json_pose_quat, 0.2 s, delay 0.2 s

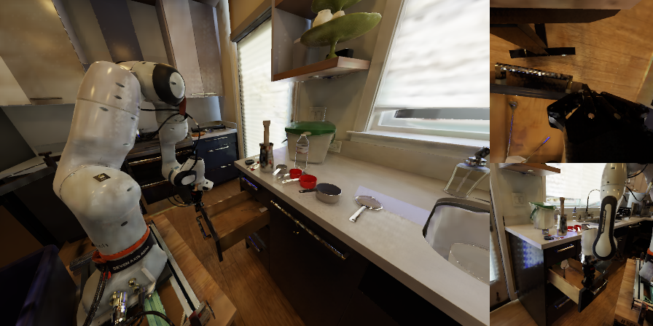R 294 215 -200, -14 12 -98, 7 99 11, 0. Camera 54 -466 379, 64 65 -41, 69 -72 -7
{"arm": {"position": [0.294, 0.215, -0.200], "rotation": [0.071, -0.033, -0.995, -0.058], "gripper": 0.000}}

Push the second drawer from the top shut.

{"arm": {"position": [0.427, 0.188, -0.205], "rotation": [-0.071, -0.051, -0.995, -0.050]}}
